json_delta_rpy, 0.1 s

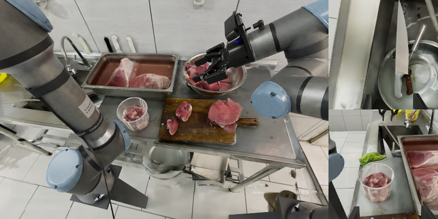R 352 30 580, 0 84 -55, 100 0 0, 76. L 376 768 426, -11 7 -99, 98 20 -9, 54. Camera -51 21 919, 56 19 -81, 20 -98 -10

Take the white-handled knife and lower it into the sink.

{"left": {"position": {"x": -0.3, "y": -0.7, "z": -1.3}, "rotation": {"roll": -0.1, "pitch": 0.1, "yaw": 0.0}}}
